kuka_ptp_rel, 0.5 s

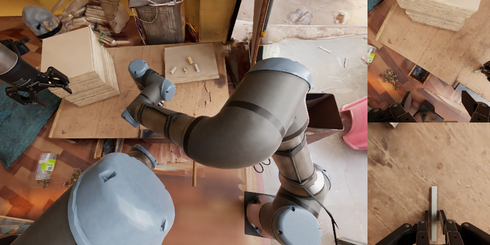R joints -29 -131 -82 -57 90 95, 457 254 14, 0 0 -100, -55 -83 0, 24. L joints -34 -67 -108 -95 90 16, 295 501 333, 0 0 -100, 63 -77 1, 88. Camera 81 -4 767, 36 11 -93, 13 -99 -7

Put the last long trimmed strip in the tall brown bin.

R: PTP_REL {A1 -0.13, A2 0.06, A3 0.03, A4 -0.07, A5 0.00, A6 -0.13}
R: GRIP(0.0)
